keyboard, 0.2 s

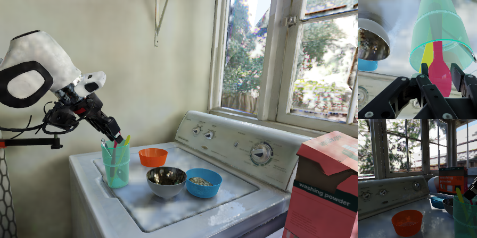R -187 186 644, 46 78 43, -73 6 68, 33. Camera 348, 1 17 98, 100 -6 0

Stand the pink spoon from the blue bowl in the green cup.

> x33
